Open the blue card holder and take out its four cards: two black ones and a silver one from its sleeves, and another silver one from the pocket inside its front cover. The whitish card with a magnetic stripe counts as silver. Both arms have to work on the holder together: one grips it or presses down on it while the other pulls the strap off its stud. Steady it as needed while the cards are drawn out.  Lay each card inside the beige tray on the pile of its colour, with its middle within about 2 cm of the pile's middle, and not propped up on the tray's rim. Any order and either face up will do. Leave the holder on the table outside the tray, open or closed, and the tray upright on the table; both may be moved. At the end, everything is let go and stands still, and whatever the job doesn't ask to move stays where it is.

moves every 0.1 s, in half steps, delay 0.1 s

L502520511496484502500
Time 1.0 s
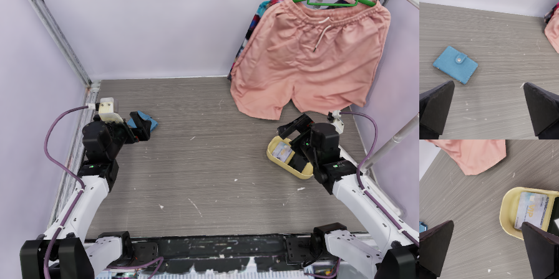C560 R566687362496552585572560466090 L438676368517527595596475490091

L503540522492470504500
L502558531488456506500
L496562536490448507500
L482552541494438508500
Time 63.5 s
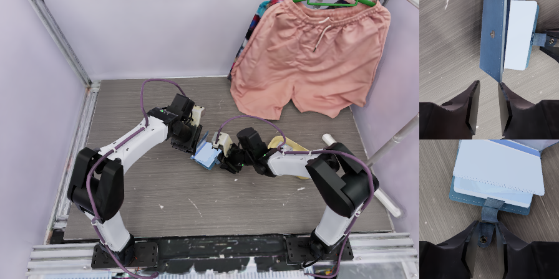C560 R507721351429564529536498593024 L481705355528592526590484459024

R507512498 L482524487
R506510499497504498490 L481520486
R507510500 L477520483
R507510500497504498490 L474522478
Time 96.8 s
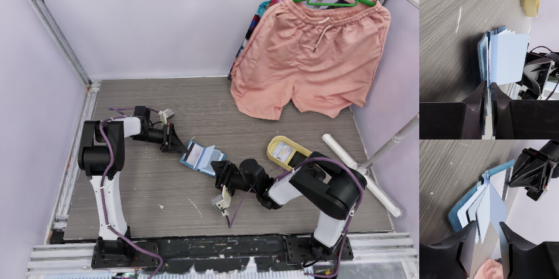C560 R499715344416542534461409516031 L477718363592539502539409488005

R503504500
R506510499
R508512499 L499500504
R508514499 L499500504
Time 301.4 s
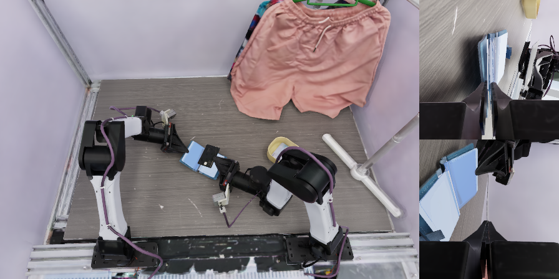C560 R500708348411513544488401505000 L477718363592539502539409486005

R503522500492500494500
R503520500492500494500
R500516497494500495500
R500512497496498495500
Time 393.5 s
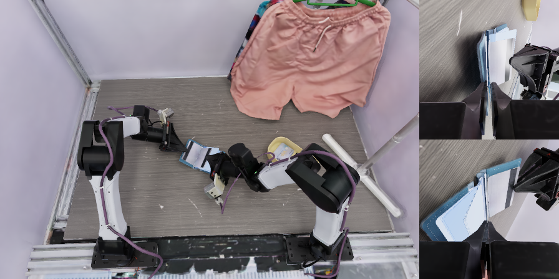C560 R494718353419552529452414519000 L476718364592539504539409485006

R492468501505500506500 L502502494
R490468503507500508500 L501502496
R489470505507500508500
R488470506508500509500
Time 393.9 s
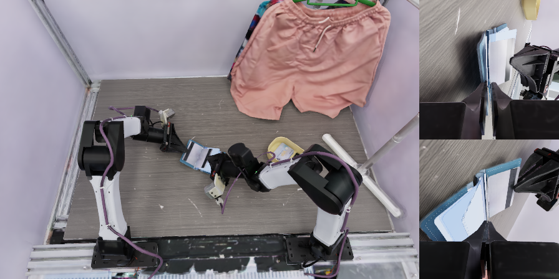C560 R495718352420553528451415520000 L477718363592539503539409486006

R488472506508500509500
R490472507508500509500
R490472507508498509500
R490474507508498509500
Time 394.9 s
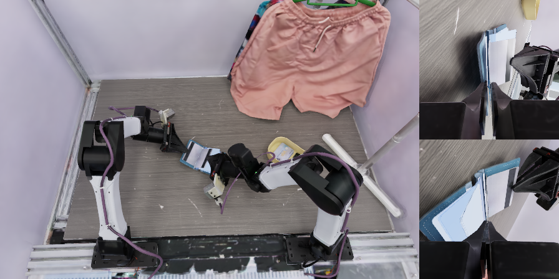C560 R494717352420553529451415521000 L477718363592539503538409486006

R492478507508498506500 L497504500
R492480507508498506500 L497504500
R491480506508498506500 L497504500
R491480506508498506500 L497504500
R491480506508498506500 L497504500
R492480507506498505500 L497504500
R492480507506498505500 L497504500
R492482507506498505500 L497504500
R491482506506498505500 L497506500
R492482507506498505500 L497506500
R492484507506498505500 L497506500
R494484505506498505500 L497506500
R494484505506498505500 L497506500
R494484505506498505500 L497506500
R492484504506498505500 L497506500
R492484504506498505500 L497506500
R494484505506498505500 L497506500
R494484505506498505500 L497506500
R494484505506498505500 L497506500499500502509
R494484505506498505500 L497506500
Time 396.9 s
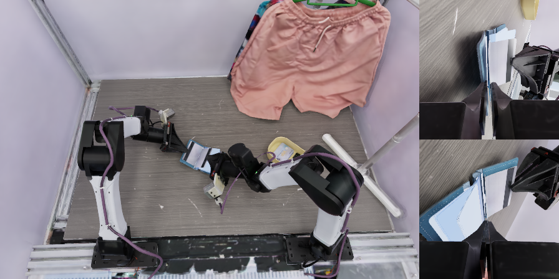C560 R494716352420552529452415520001 L477718363592538503538409486006

R492484504506498505500 L497506500
R495488504505498504500 L496506502
R514540491489500487500 L486508512503496502500
R530590482477502473500 L479508519505494504500
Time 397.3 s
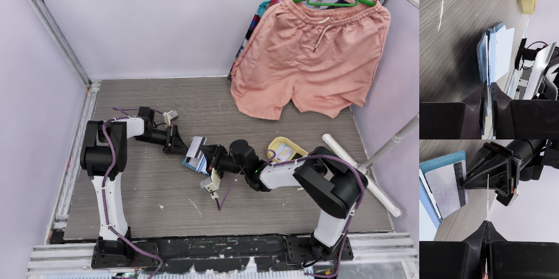C560 R489702355413535534465406507000 L480718360593537498537408488006

R534604480472502470500 L480508520505494504500
R534602480472504470500 L481508519505494504500
R531598481473504473500 L488508516505496504500
R529582481476502475500 L496508512505498504500
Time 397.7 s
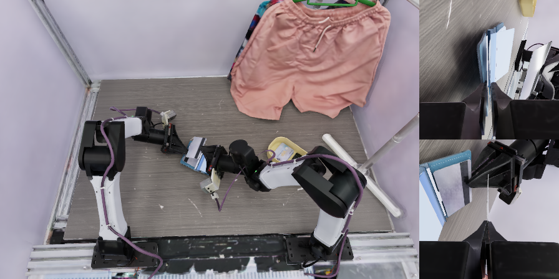C560 R489705355413538533463408508000 L477718361593537501537408489006

R525560486481502481500 L498508509
R518540489488502486500 L500506507
R513526492492502491500 L499506504
R508516496495502494500 L500506503
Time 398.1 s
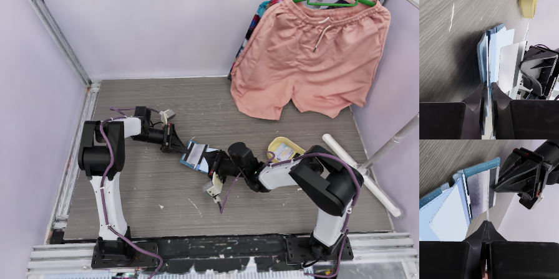C560 R492712352416546530456411515000 L477718362593537502537408487006

R504506501 L500506503
L500504503
R499496504
R499494504
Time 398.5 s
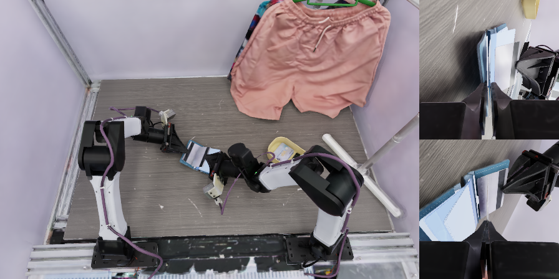C560 R493715352418550529453413517000 L477718363592538502538409486006

R498492503
R498492503
R498492503
R498492503
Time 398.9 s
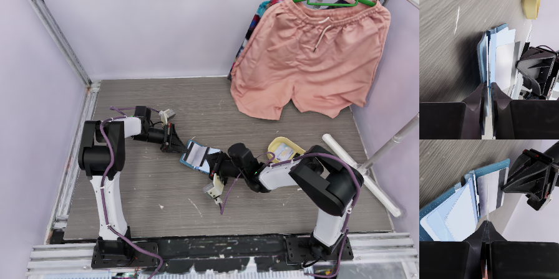C560 R493715352418550529453413517000 L477719363592539502539409486006

R496492502
R496492502
R506492499 L500500497500500500514
R514490498500500500500 L500500497500500500508
R522488497 L490498497500500500505
R529486491 L477496498
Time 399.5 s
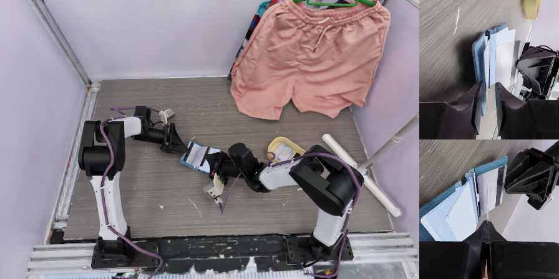C560 R494715352419550530453413517000 L477719363592539502539409486016

R531482485500498497500 L466494495
R529482481498496496500 L457494498
R527486477498494493500 L468494494498510513505
R529490477496494492500 L484494491495518526505
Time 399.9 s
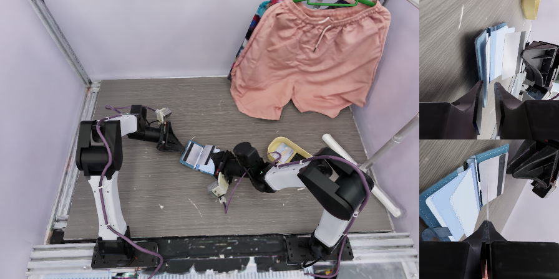C560 R498712353420550532453414518000 L473717364592539503539409487015

R522498477495492494500 L497494488494526538500
R514502478496492495500 L500496480492530544500
R505506479495492496500 L503502472487532548500
R503506480497492498500 L498506469483532550500
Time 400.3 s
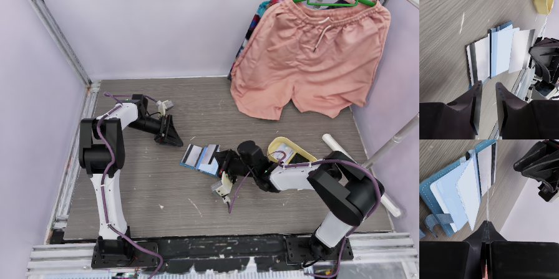C560 R501711352421552532452414519000 L472714367586550498549415482018

R501502481497492498500 L494508468482530551500
R500500483498492499500 L489504467484530553500
R499498484497494500500 L490508466489522552540
R498498489 L494510464495514551540
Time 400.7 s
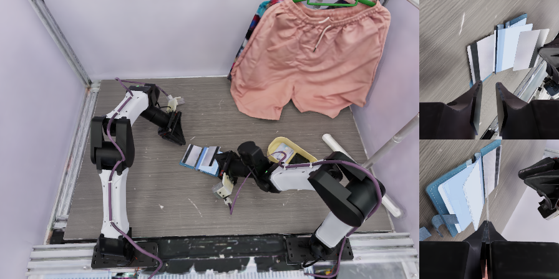C560 R502712351421553530450415519000 L474713368570570484566429475024

R499500494 L497514463501506550530
L500508473508502550500
L501498478512500551500
L502488491519498549500
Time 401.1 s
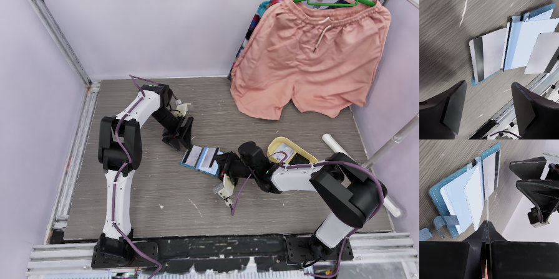C560 R502711350420553528450415519000 L475716364554581478577442473059

L501486496522498548500
L498490493522496548500
L496498492519496546510
L493504492516496542510
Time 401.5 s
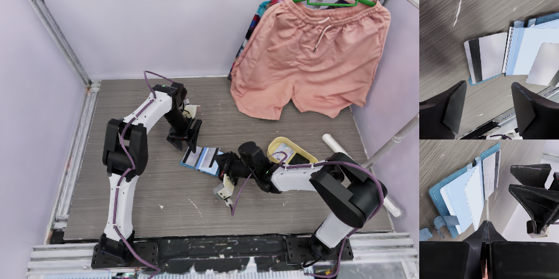C560 R501711349420553528450415519000 L478716363535592484586462467059

L490502497513496529508
L487502498513496527500
L487502498514496525500
L491502496512498524500
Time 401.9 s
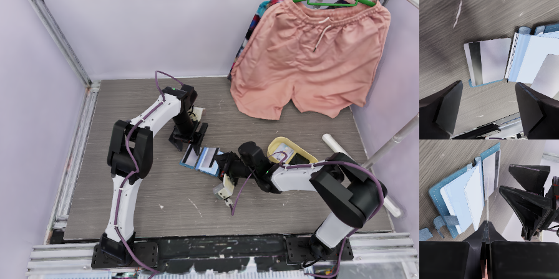C560 R501711349420553528450415519000 L479718362521597489591477466069

L496504492512498524500
L496502495514498525500
L494504495512498524500
L490500497510498520500
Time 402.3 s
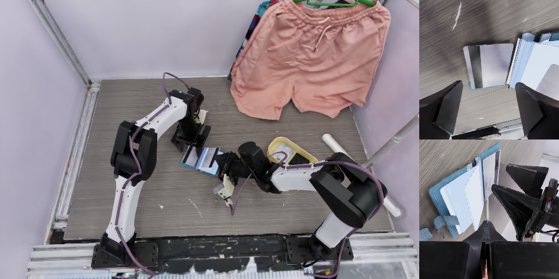C560 R501711349420553528450415519000 L480720361510599493593488465069

L488498499508498513500
L486496499506498509500
L487496498504498508500
L488496496504500508500
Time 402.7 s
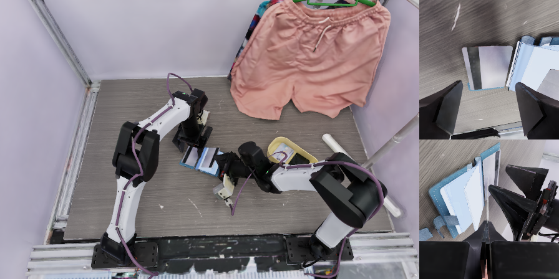C560 R501711349420553528450415519000 L480720361506600496594493465069

L488496496502500507500
L491496496
L495492496
L498490499
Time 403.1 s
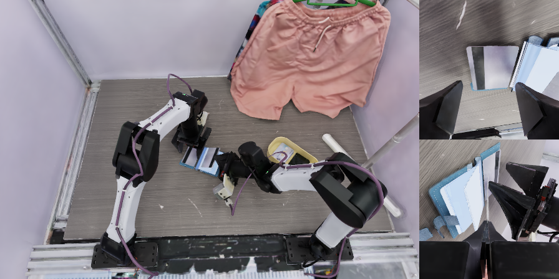C560 R501711349420553528450415519000 L479721361504600496594495466069

L500490500
L502490501
L502494501
hold
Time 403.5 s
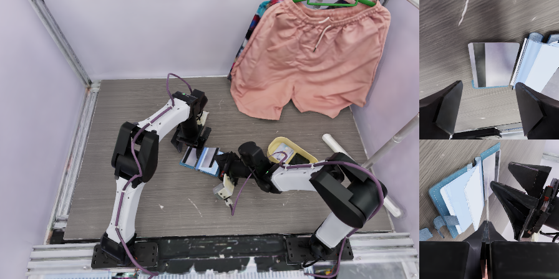C560 R501711349420553528450415519000 L479720361503600497594496466069

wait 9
L500508500
L500514500500500503500
L500514500
L500520500502500504500
L500526500
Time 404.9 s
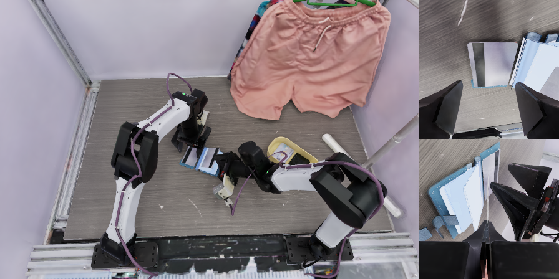C560 R501711350420553528450415519000 L479720361503600498594496465069

L497524500
L498518503
L498514503
L497514500
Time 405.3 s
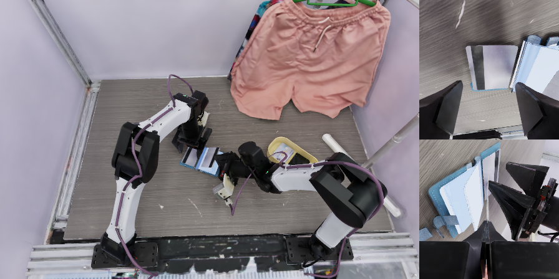C560 R501711350420553529450415519000 L479721361503600498594497465069

L497514500
L497514500
L497514500
L498512499
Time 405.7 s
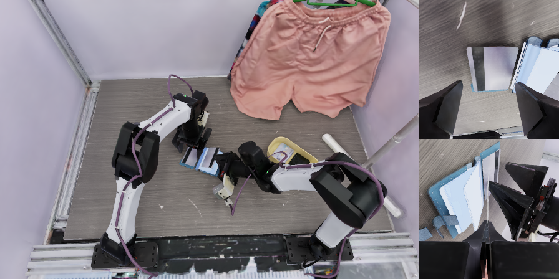C560 R501711350420553529450415519000 L479721361502600499594497465069

L497512498
L498510499
L498508499
L498504499
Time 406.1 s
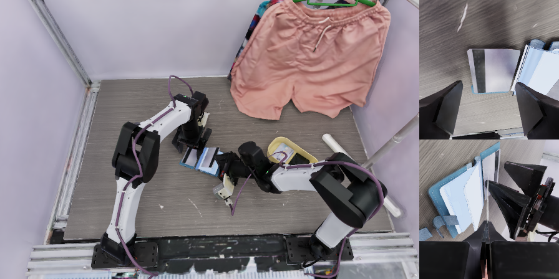C560 R501711350420553529450415519000 L479722361502600499594498465069

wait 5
L500500500
L500504500
L500506500
L500510500
L500512500
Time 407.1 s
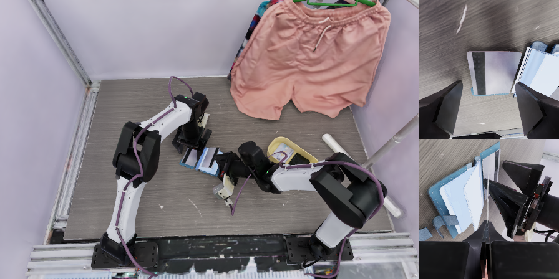C560 R501711350420553529450415519000 L479723361502600498594498465069

L500512500
L500510500
L500510500
L498508499
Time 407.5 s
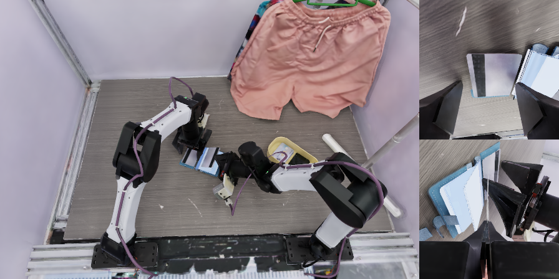C560 R501711350420553529450415519000 L479724361502600498594498465069

L498508499
L498508499
L500504500
L500504500
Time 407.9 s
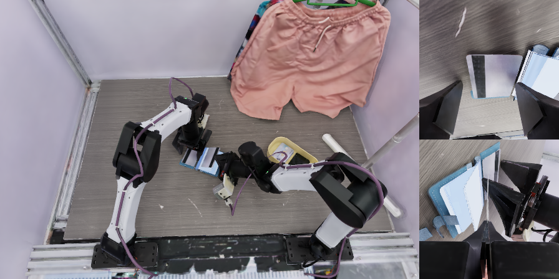C560 R502711350420553528450415519000 L479724361502600498594498465069

L500504500
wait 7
L500504500499500502495
L500504500499500502495
L500504500499500502495
L496504502500500503493
L496504502500500503495
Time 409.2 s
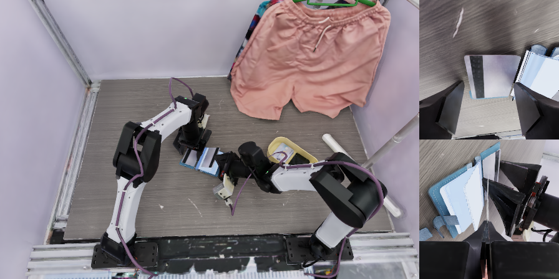C560 R502711350420553528450415519000 L479724361503600498594497466065

L494504501502500504493
L493504502502500504495
L493504502502500504495
L494504501502500504506
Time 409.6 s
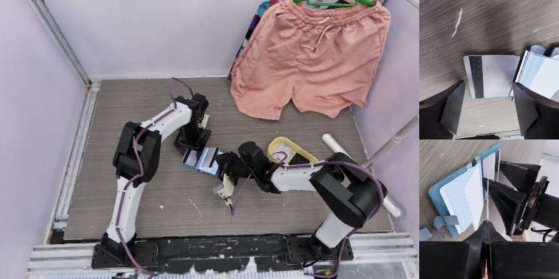C560 R502711350420553528450415519000 L479724361503600498594496466062

L494504501
L494504501
L494504501
L494504501
L494504501
L494504501
L494504501
L494504501
L494504501
L494504501
L494504501502500504504
L494504501
L494502501
L494502501
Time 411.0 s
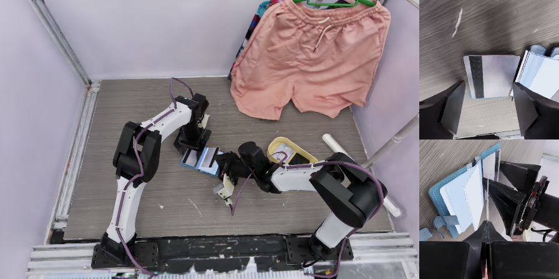C560 R502711350420553528450415519000 L479725361503600498594496466062

L494502501
L494502501
L496502502
L494502501
L494502501
L494502501
L494502501
L494502501
L494502501
L496502502
L494502501
L494502501
L494502501
L494500501500500500500
L494500501500500497500
L494498501496500495500
L498498499496502492500
L498496499495502489500
L498496499495502486500
L498494499495502484500
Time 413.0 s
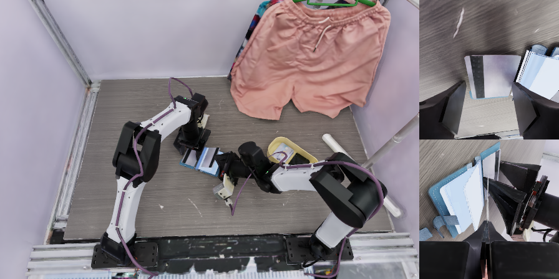C560 R502711350420553528450415519000 L479724361504600497594496466060

L498494499493502482500
L498494499495502484500
L498496499497502488500
L498496499497502490500
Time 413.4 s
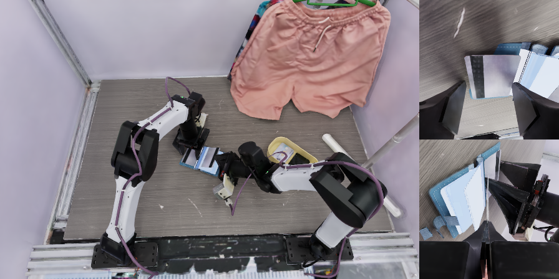C560 R502711350420553528450415519000 L479724361508600495594491466060

L498498499498502493500
L498498499498502493500
L498498499498502493500
L498498499498502493500
L498498499498502493500
L498498499498502493500
L498498499498502493500
L498498499498502493500
L498498499498502493500
L498498499498502493500
L498496499497502490500
L498496499496502485500
L500494497494502481500
L500494497494504481500
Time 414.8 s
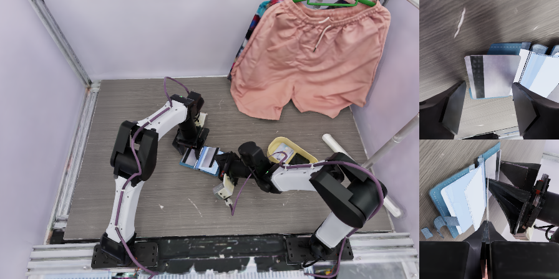C560 R502711350420553528450415519000 L479724361511599494594488467060

L500494497494504481500
L500494497494504481500
L502494497495504479500
L502494497495504479500
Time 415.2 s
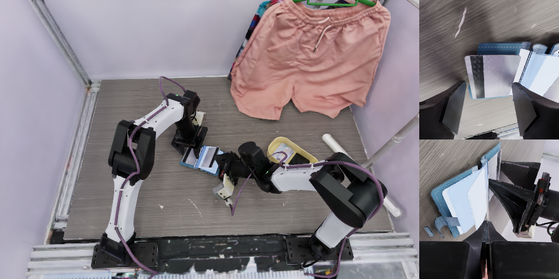C560 R502711350420553528450415519000 L479723361517598492593481468060

L502496497496504482500
L502498497498506486500
L502498497500506490500
L502498497499506492500
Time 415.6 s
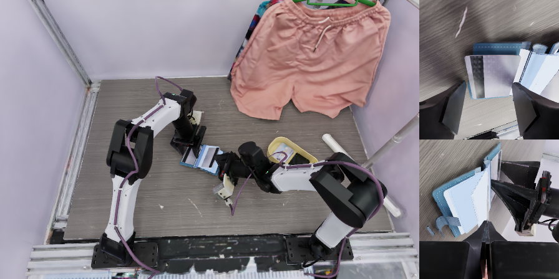C560 R502711350420553528450415519000 L479723361522597490592476469060

L502498497500506493500
L502498497500506493500
L502498497500504493500
L502498497500504493500
L502498497500504493500
L502498497500504493500
L502498497500504493500
L502498497499504492500
L502498497500504493500
R492500504 L502498497500504493500
R484502508502500501500 L502498497500504493500
R481502513 L502498497500504493500
R477496518 L502498497500504493500
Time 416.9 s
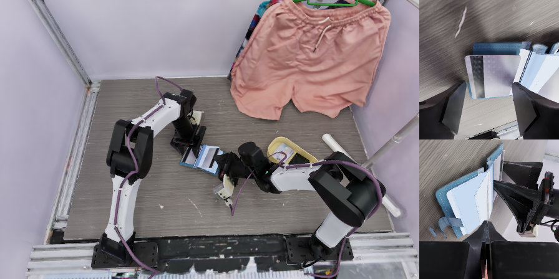C560 R501713350421554528450416519000 L479723361522597490592476469060

R478488516504500505500 L502498497500504493500
R481492513504500505500 L502498497500504493500
R483494510504500505500 L502498497500504493500
R484498508 L502498497500504493500
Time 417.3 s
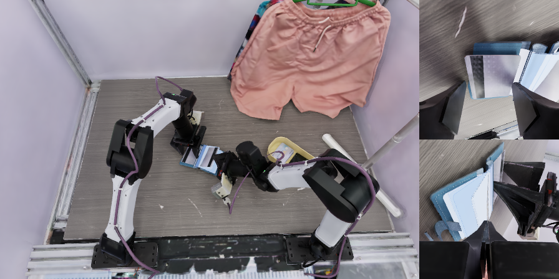C560 R500714351420553529450415519000 L479723361522597490592476469060

R486502505 L502498497500504493500
R488500503 L502498497500504493500
R489500502 L502498497500504493500
R490498500 L502498497500504493500
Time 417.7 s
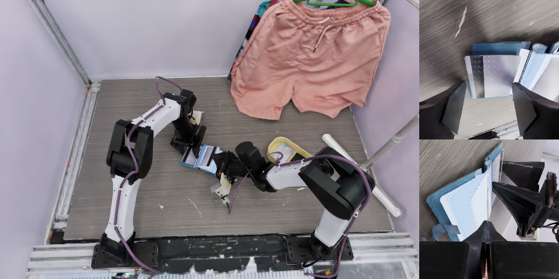C560 R499714352420552529451414517000 L479723361522597490592476469060

R490498500 L502498497500504493500
R491498498 L502498497500504493500
R491498498 L502498497500504493500
R493496500 L502498497500504493500
R493496502 L502498497500504493500
